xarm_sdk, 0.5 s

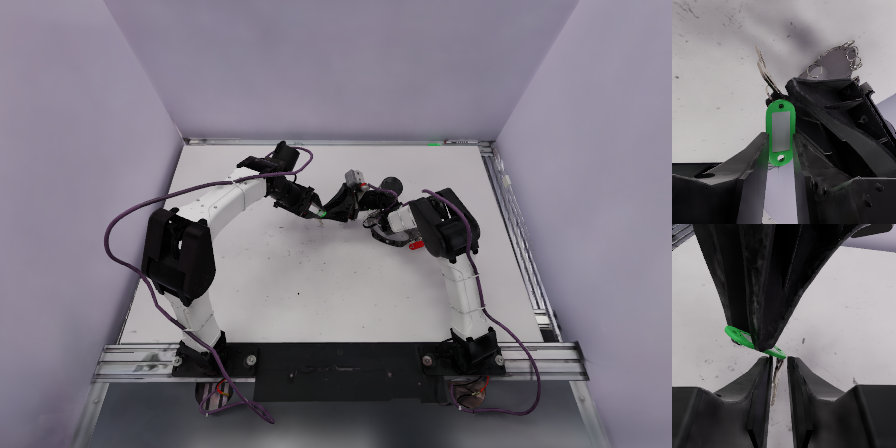R 378 41 111, -18 98 7, 98 18 5, 10. L 362 56 136, 21 -40 -89, 80 -46 39, 20. Camera -110 11 854, 52 -1 -86, -1 -100 0
right.set_servo_cartesian([377.8, 41.4, 111.5, 36.3, -85.0, -116.1])
right.set_gripper_position(96)
left.set_servo_cartesian([361.7, 56.4, 136.0, 156.1, 12.9, 54.6])
left.set_gripper_position(181)

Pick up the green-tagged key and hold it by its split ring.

right.set_servo_cartesian([378.1, 41.5, 111.6, 36.4, -85.0, -116.1])
right.set_gripper_position(92)
left.set_servo_cartesian([359.4, 57.5, 132.0, 147.1, 4.3, 62.5])
left.set_gripper_position(0)
